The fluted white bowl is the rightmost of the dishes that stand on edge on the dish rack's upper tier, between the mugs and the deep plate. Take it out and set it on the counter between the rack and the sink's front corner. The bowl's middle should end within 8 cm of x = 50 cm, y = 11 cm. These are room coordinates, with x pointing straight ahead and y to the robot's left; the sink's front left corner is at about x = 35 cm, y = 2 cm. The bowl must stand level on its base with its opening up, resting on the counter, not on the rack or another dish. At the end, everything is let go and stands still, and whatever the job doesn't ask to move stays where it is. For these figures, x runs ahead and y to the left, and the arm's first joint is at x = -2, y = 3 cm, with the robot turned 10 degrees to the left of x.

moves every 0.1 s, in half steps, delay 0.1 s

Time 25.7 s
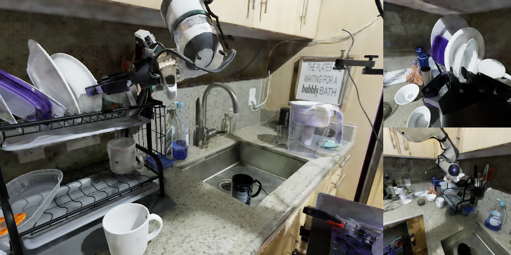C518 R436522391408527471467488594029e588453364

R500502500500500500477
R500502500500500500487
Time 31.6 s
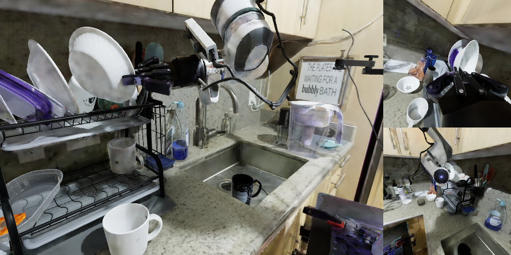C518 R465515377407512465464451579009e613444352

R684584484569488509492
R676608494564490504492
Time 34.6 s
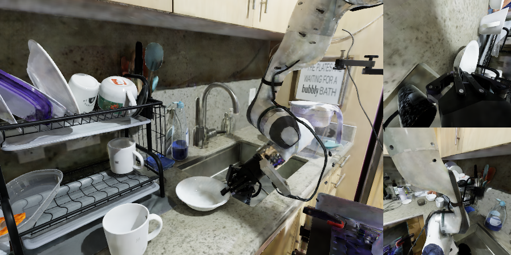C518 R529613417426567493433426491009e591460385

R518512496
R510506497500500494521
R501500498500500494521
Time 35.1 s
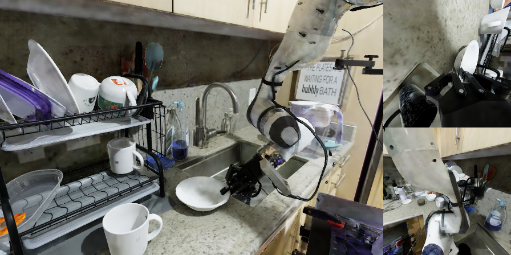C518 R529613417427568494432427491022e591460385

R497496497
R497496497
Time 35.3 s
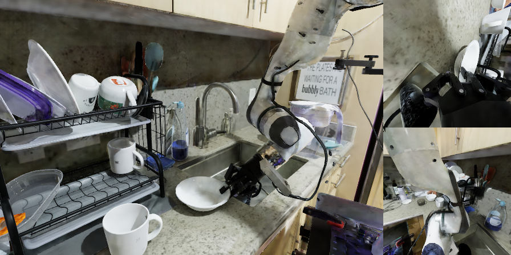C518 R529613417427569494432427491030e591460384

R505486498
R513478498
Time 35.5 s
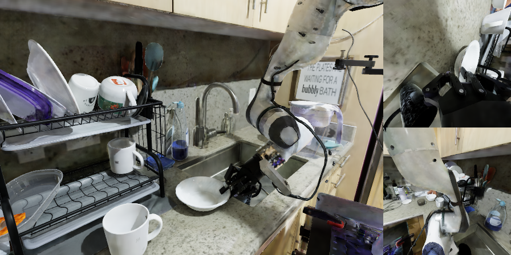C518 R529613417428569494432428491030e590460384

R527458501
R542442500
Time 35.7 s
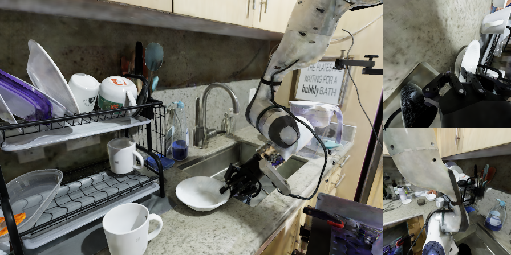C518 R529613417428570494431428491030e591459384

R558418499
R567402496
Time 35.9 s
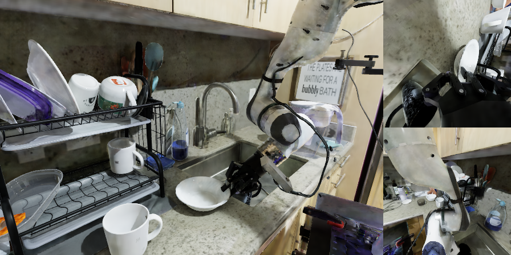C518 R531610418429570494430429491030e593457382

R566396493499500504540
R561396490499500504540
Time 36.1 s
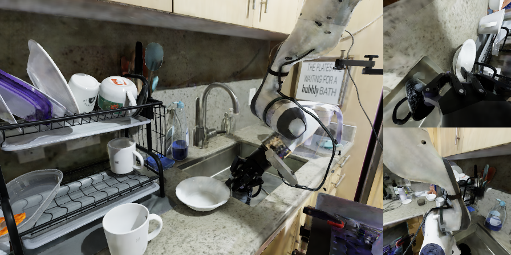C518 R535605419429570494430429491031e597454379

R550412486499500504540
R539428484499500502540
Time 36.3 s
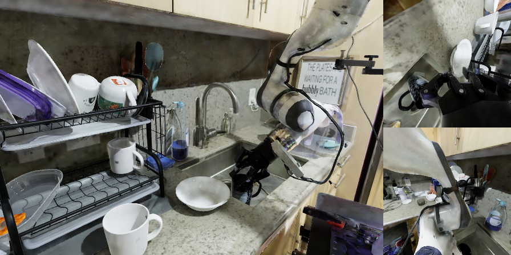C518 R539599420429570494431428491046e603450374

R529452483499500502539
R521472482499498502530
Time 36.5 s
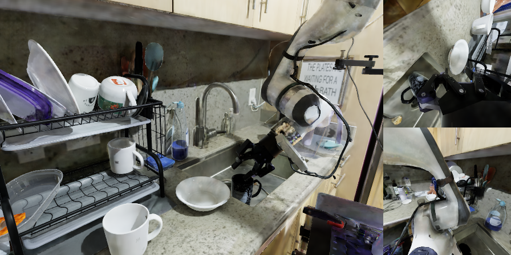C518 R541594420428570494431428491064e607448370

R519484483497498501520
R515492486497498501511
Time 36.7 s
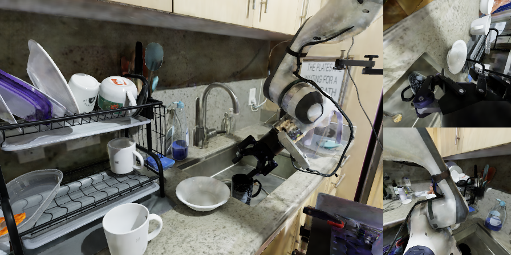C518 R541592420428569495431428491083e609447368

R515492488
R514492490
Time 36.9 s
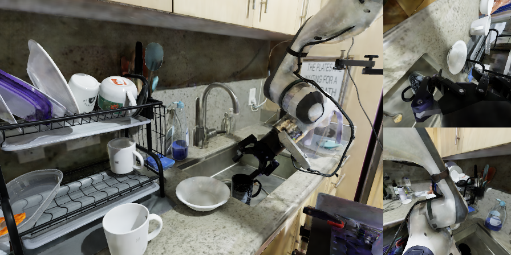C518 R541592419428569494431428491089e609447368

R512490491
R506490494
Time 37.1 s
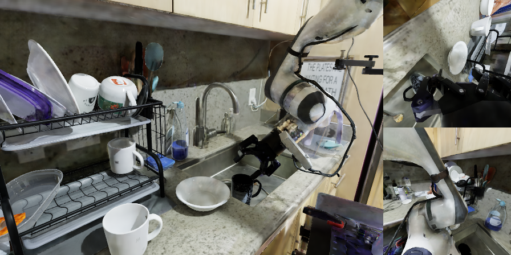C518 R543592419429570494431428491089e609447367

R500492494
R498494495
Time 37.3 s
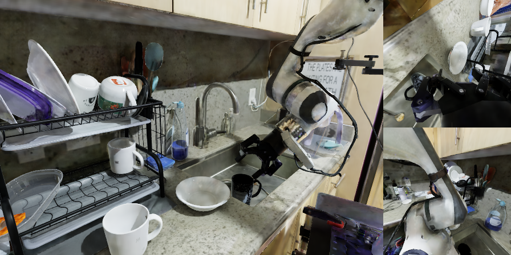C518 R543592419429570494431428491089e610447367

R497498497
hold
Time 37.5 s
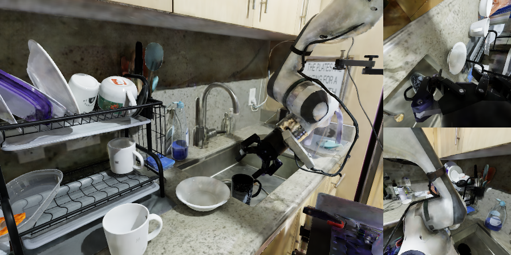C518 R543591418428569494432428491089e611446366

hold
hold
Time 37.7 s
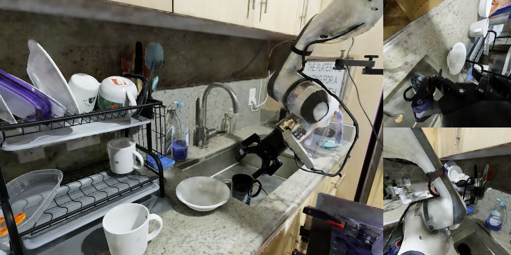C518 R543591418428569494432427491089e611446366

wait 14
R497500503
R497500503
hold
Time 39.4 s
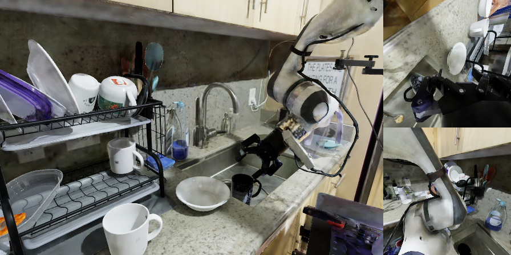C518 R543591418428569493432428491089e611447366

hold
hold
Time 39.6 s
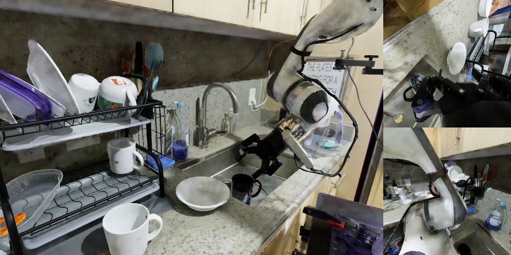C518 R543591418428569493432427491089e610447367

hold
hold
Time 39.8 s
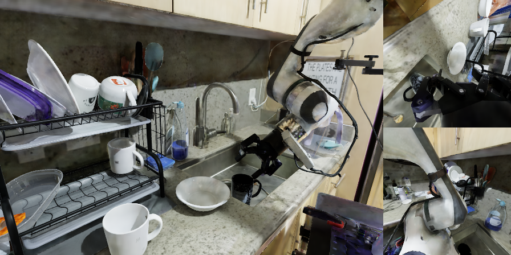C518 R543591418428569493432428491089e610447367

done
